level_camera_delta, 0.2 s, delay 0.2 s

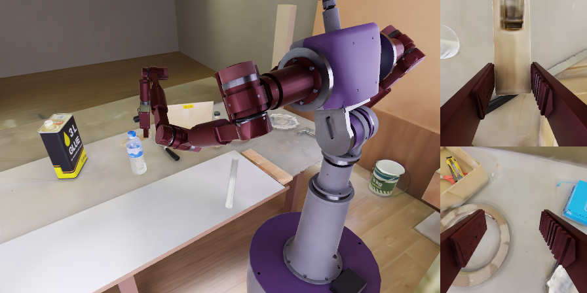R 140 631 1445, -52 74 42, 62 0 78, 53. L -352 676 1161, -14 99 7, -15 -9 98, 33. Camera 804, 0 55 84, 100 0 0

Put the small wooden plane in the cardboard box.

L499484543501549502486
